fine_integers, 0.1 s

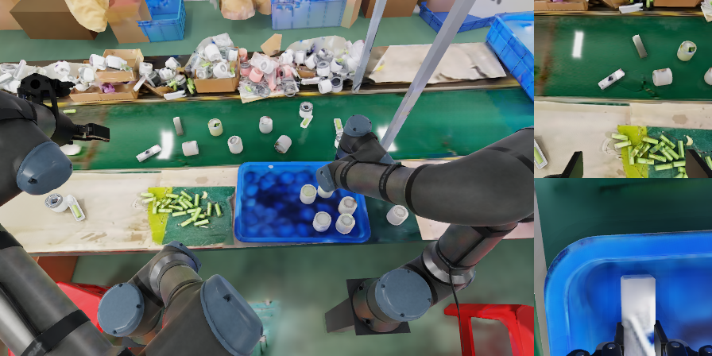R 455 -307 23, 0 0 -100, -100 8 0, 28. L 370 413 426, 48 1 -88, 2 -100 0, 88. Camera -98 -22 975, 51 -1 -86, -5 -100 -2
45488,-30708,2266,21299,-23093,57,2755,36969,41259,42643,-30356,-235,-7810,8751

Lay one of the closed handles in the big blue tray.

45488,-30709,2280,21293,-23096,56,4440,36969,41259,42645,-30356,-234,-7810,8760
